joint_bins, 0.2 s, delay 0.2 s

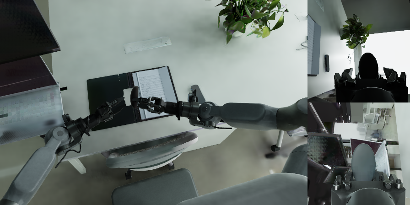R joints 11 34 -86 95 150 -9 -41, 507 -6 292, 43 90 1, 7 -2 -100, 54. L joints 19 -39 38 -82 -128 36 29, 520 42 293, 33 -94 -1, -7 -3 100, 77. Camera 121 23 1092, 41 -11 -90, -27 -96 0

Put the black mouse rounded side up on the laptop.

128 128 128 128 128 128 128 39 127 124 129 129 127 126 125 222
